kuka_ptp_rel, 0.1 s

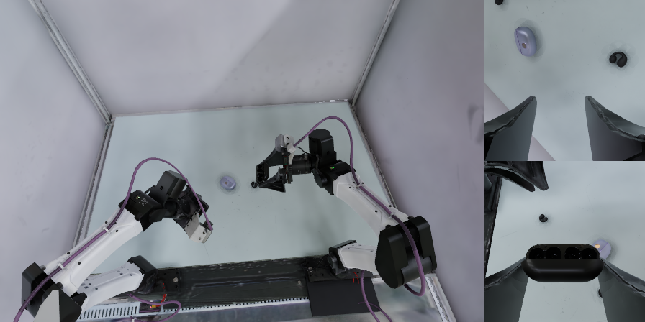R joints 16 69 46 -4 -66 -24, 246 -79 231, 9 98 -18, 100 -10 -1, 68. L joints -39 58 46 -48 14 97, 200 138 148, 24 -50 -83, -59 61 -53, 49. Camera -186 2 956, 56 -3 -83, -7 -100 -2

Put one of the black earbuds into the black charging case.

R: GRIP(26.9)
L: PTP_REL {A1 -1.15, A2 2.66, A3 0.70, A4 -0.91, A5 -2.48, A6 -0.96}
L: GRIP(48.1)
